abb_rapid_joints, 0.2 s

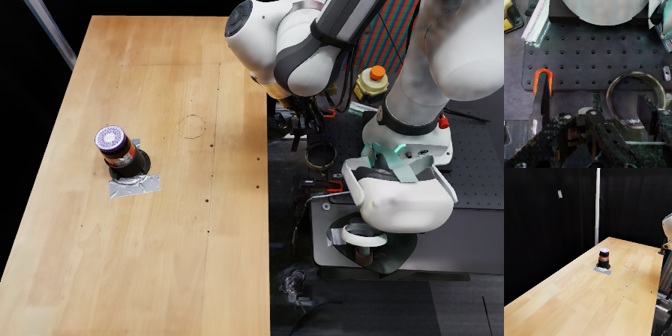R joints -2 -9 4 -165 1 124 0, 192 5 96, -54 -2 -84, -1 100 -2, 41. Camera 320 480 745, 3 -46 -89, -100 -7 0
MoveAbsJ [-1.7,-8.6,3.7,-165.0,0.6,124.1,0.4], vmax, fine, tool0;
g_MoveTo 41.4;

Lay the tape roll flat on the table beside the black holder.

MoveAbsJ [-2.1,-6.5,3.1,-165.6,1.1,127.5,-0.6], vmax, fine, tool0;
g_MoveTo 42.0;
